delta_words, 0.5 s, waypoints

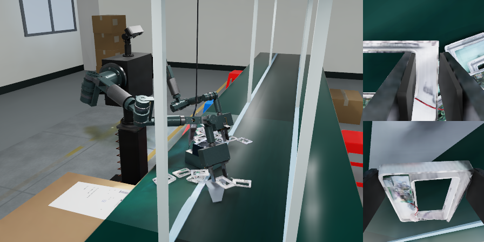R 186 794 1375, 22 92 -33, 84 -1 54, 64. L 280 795 1850, 25 92 -32, -80 1 -61, 16. Camera 866, 0 34 94, 100 0 0

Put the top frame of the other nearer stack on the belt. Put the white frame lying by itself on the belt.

R right 75 down 33 near 38 tipnear 2 ccw 24 tipright 1 close 41 L right 75 down 37 near 10 ccw 2 close 16
